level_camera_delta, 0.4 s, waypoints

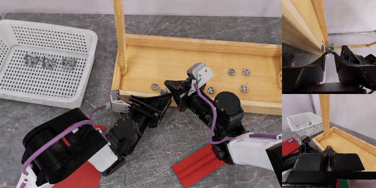R 76 703 411, -65 2 76, 76 0 65, 0. L 71 763 392, 47 3 88, 3 -100 2, 31. Camera 841, 0 88 47, 100 0 0

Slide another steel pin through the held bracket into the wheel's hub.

R500506500499500499499 L500500500500500500469
